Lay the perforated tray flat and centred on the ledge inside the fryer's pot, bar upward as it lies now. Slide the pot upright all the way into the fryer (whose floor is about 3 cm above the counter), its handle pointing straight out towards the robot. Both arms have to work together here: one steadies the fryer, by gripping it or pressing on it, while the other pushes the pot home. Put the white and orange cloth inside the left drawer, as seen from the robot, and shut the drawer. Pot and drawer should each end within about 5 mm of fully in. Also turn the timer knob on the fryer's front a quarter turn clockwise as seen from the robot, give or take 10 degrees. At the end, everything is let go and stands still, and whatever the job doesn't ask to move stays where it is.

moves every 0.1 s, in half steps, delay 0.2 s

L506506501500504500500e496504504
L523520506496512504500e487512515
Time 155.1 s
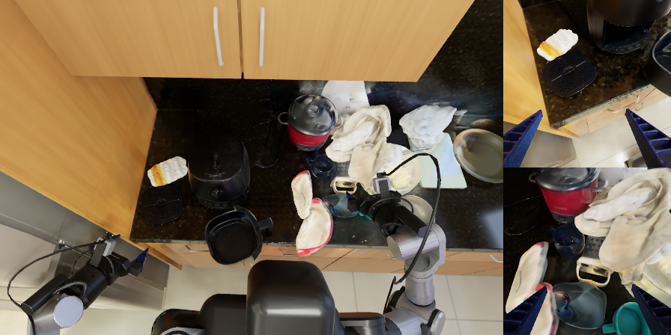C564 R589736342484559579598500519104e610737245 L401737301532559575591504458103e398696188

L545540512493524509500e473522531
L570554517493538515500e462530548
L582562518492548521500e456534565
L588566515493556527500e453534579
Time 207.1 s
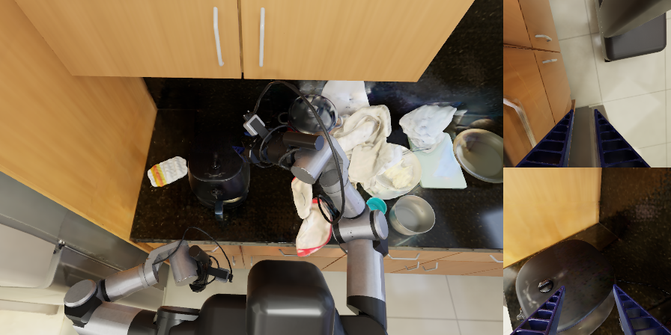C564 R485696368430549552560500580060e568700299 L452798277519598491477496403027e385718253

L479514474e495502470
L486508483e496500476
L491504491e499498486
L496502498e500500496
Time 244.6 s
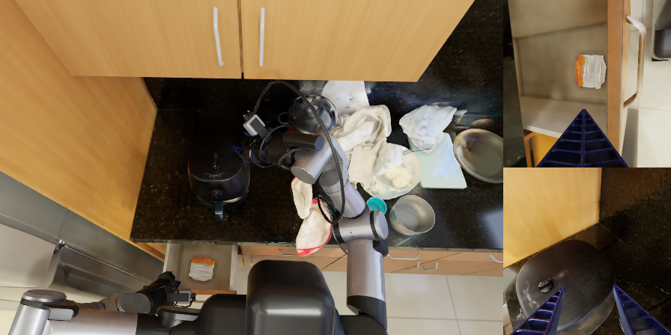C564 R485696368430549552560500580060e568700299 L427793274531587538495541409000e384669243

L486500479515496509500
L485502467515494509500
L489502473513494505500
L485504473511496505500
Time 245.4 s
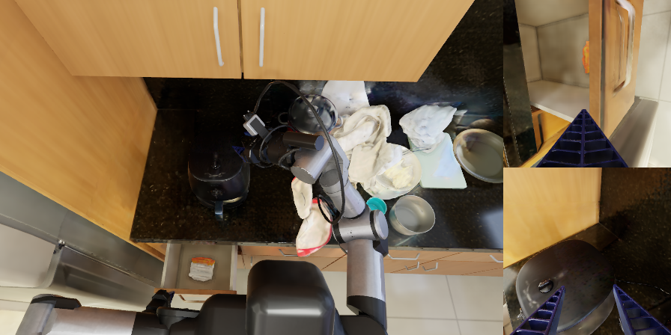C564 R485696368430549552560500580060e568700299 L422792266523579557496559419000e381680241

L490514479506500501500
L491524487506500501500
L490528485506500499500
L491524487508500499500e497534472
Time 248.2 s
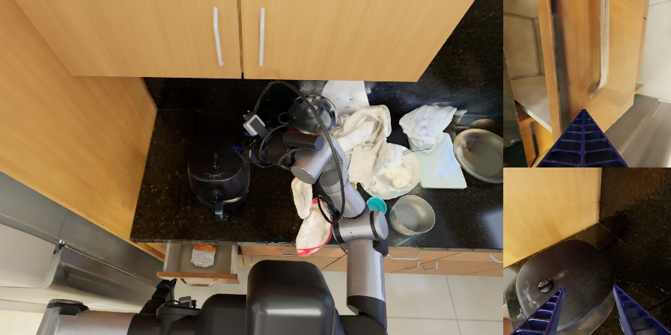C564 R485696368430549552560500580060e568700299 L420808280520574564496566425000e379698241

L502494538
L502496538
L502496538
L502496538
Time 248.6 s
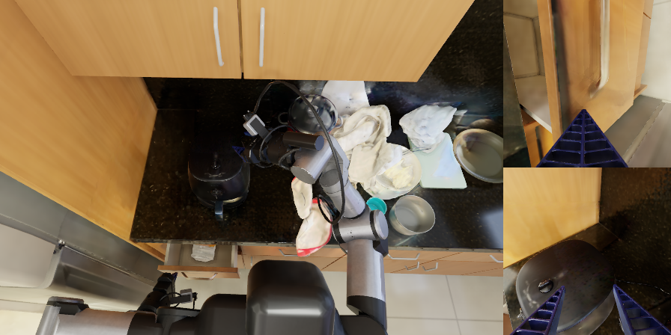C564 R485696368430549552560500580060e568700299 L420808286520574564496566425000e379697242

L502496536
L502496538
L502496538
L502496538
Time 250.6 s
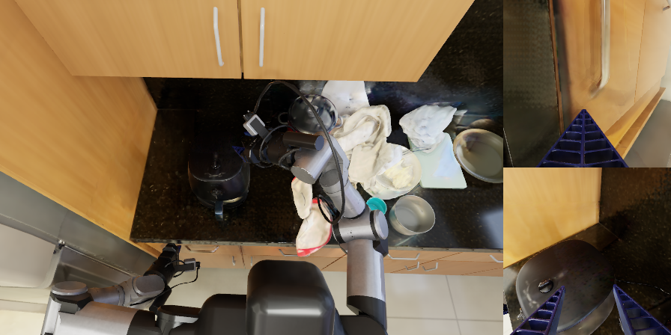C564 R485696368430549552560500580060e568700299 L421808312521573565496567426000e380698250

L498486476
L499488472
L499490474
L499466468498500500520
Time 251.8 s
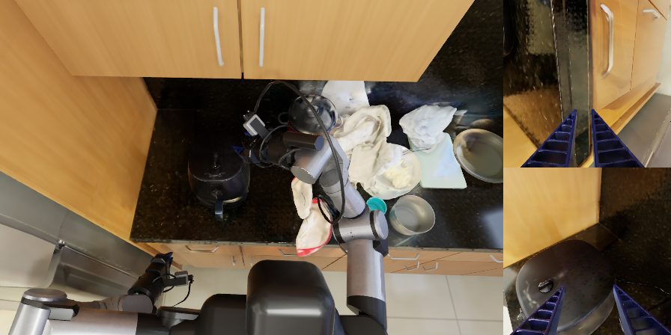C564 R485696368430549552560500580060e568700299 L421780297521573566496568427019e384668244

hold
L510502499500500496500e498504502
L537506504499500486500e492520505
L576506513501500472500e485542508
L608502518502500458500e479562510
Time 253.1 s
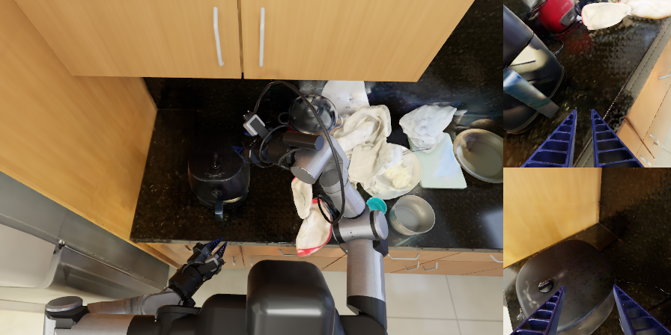C564 R485696368430549552560500580060e568700299 L473765309561528574560545434019e380705240

L480406562510468441500e536586436
L457418554509470449500e540570436
L444434546508472459500e538556440
L441450534509474469500e535544450
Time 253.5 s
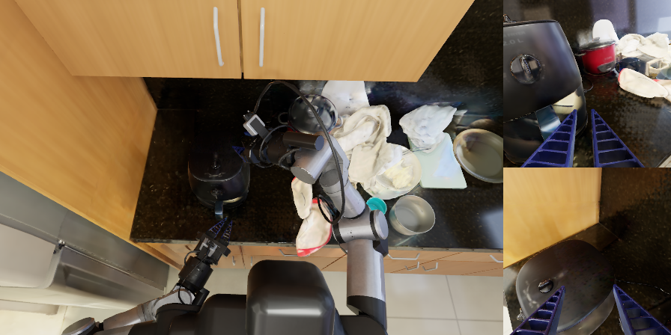C564 R485696368430549552560500580060e568700299 L476746320552499586585516449019e385723229

L450466523506480477500e529530463
L465484513503488488500e518516476
L484494506502496496500e507506491
L494500503
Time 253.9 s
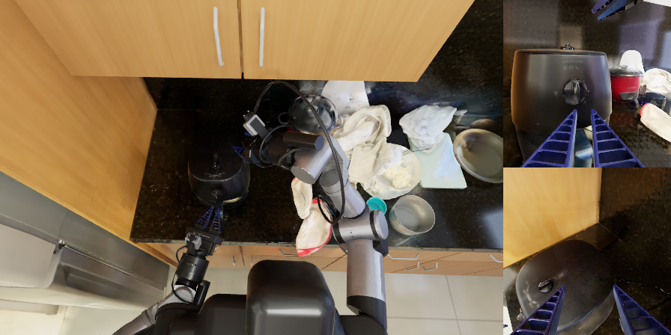C564 R485696368430549552560500580060e568700299 L465734328533483593594495466019e392733219

hold
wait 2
L501500512
L504498524500498502500
L507494525
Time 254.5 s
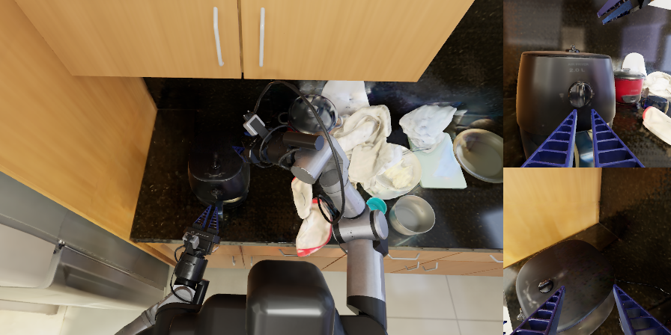C564 R485696368430549552560500580060e568700299 L464734329532482593594494466019e393733218

L506496522
L506496522
L506496522
L508496521
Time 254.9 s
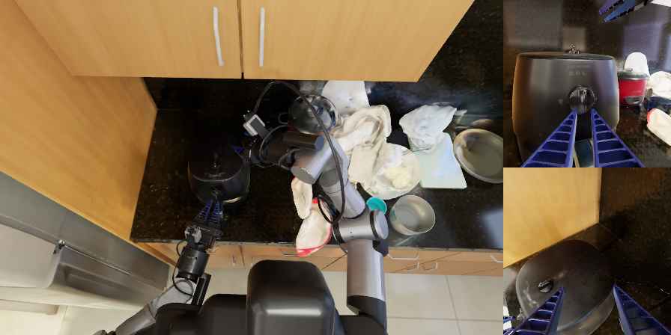C564 R485696368430549552560500580060e568700299 L465733333532482593594495467019e394736223

L505498514
L502498504
L500500502500498500495
L500500502500498500495
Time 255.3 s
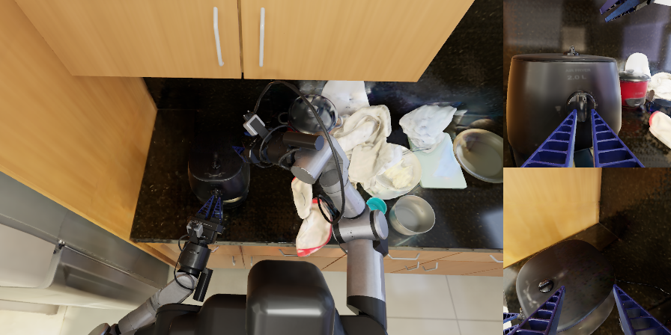C564 R485696368430549552560500580060e568700299 L466732337532482593594495467019e394738226

L500500500500500500491
L500500500500500500493
L500500500500500500495
L500500500500500500495
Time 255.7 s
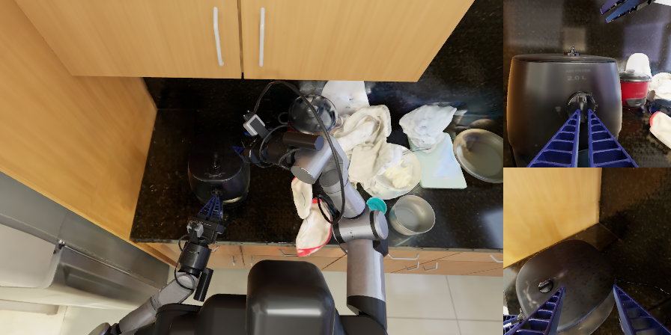C564 R485696368430549552560500580060e568700299 L466732337531482593595495468010e394738227

L500500500500500500495
L500500500500500500495
L500500500511494531505
L500500500520488560500
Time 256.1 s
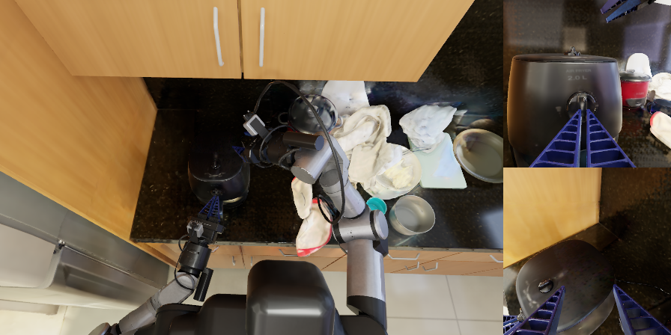C564 R485696368430549552560500580060e568700299 L466732337531482593595495468009e394738227

L500500500523488568500
L502500500523488568500
L502500500523486570500
L502502500523486570500
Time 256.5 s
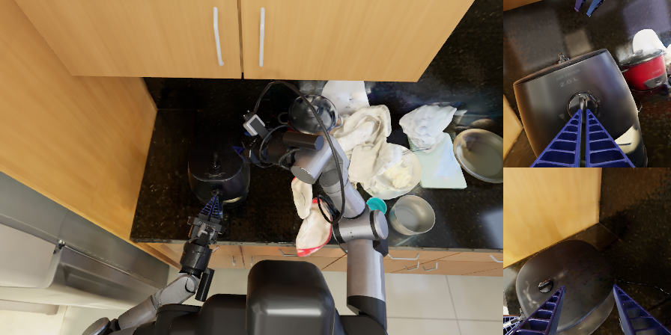C564 R485696368430549552560500580060e568700299 L466732337531482593589539478008e393736230

L502502500523488568500
L502502500523488568500
L502502500523488570500
L502502500523488570500
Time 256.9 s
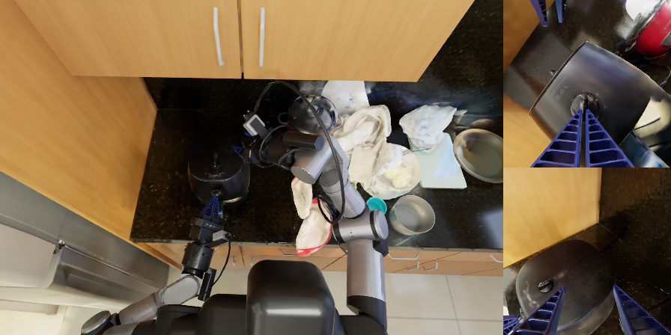C564 R485696368430549552560500580060e568700299 L465732337531482593557582497007e392735234

L502502500523488568500
L502502500523486568500
L500502500512492539500
L500502500501500508500
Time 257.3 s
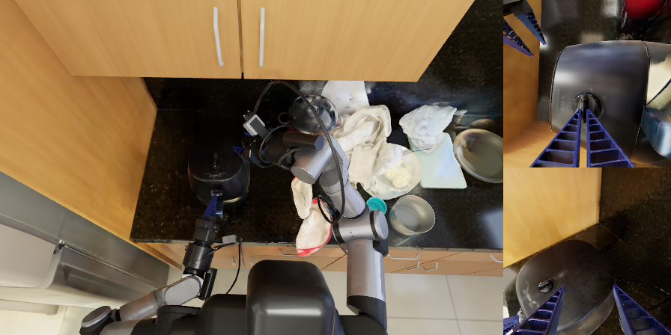C564 R485696368430549552560500580060e568700299 L466732337531482593507598517009e391734237

L500502500500500500518
L500502500500500500518
L500504500498500500512
L498510502
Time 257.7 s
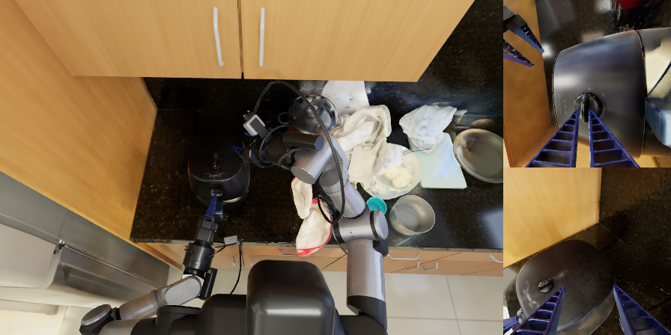C564 R485696368430549552560500580060e568700299 L466732337531482593496598521014e391734238

L498510502
L498508502
L498508502
L493510491
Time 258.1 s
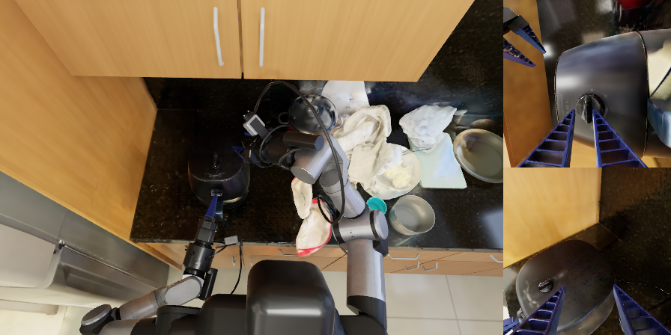C564 R485696368430549552560500580060e568700299 L466731336531481593496598521024e391734238

L490512481
L490510477
L494504482
L494500484500500498524
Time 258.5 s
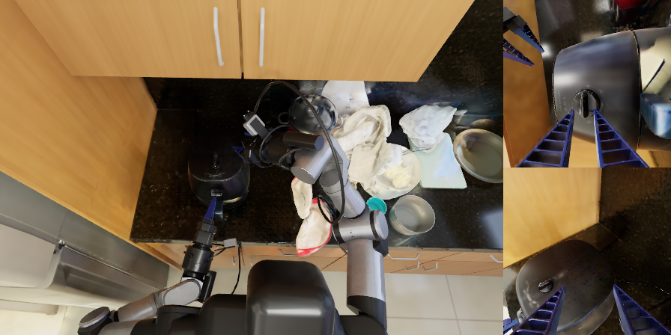C564 R485696368430549552560500580060e568700299 L465732334531482593496598520026e390733236

L494494482500500498524
L494494482500500500513
L496494484
L497498490
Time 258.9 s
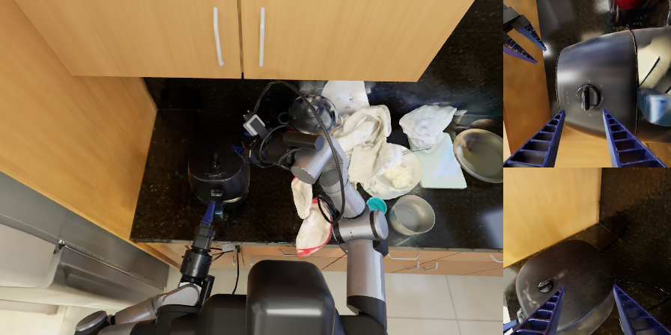C564 R485696368430549552560500580060e568700299 L464732331531482593496598520049e389731233

L494474484
L491450475
L494460482
L497488494
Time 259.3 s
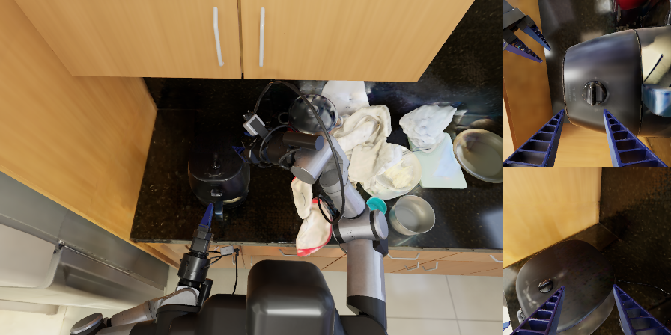C564 R485696368430549552560500580060e568700299 L463729328531482593496598520049e387728232

hold
hold
hold
hold
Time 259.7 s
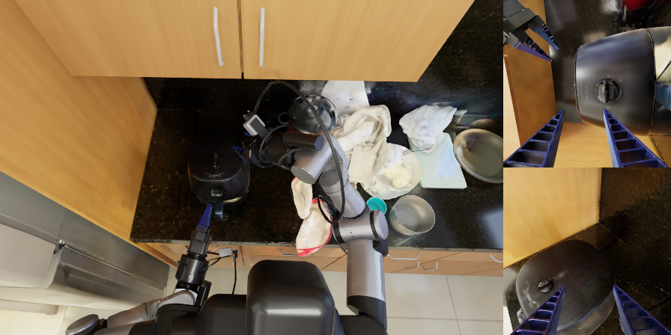C564 R485696368430549552560500580060e568700299 L462726326532481593496598521049e386726231

hold
hold
hold
hold
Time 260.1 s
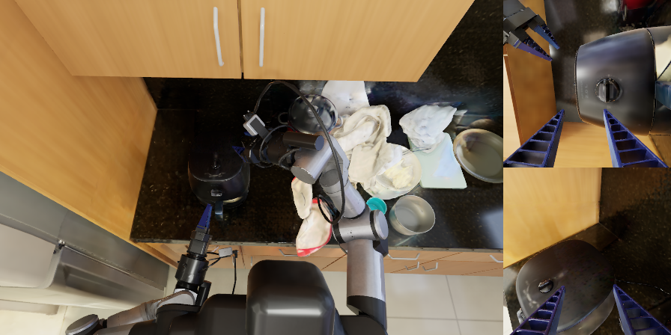C564 R485696368430549552560500580060e568700299 L462725326531481593496598521049e386725231

hold
hold
hold
hold
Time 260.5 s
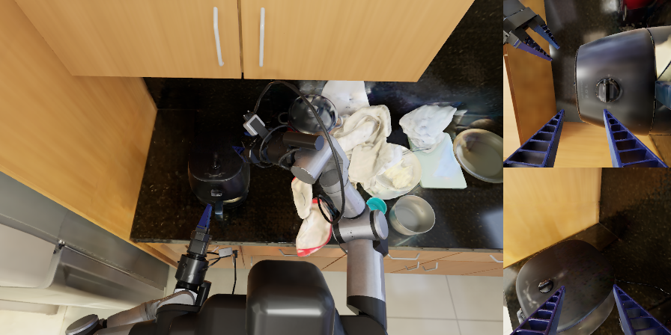C564 R485696368430549552560500580060e568700299 L462725326531481593496598521049e386725231

done
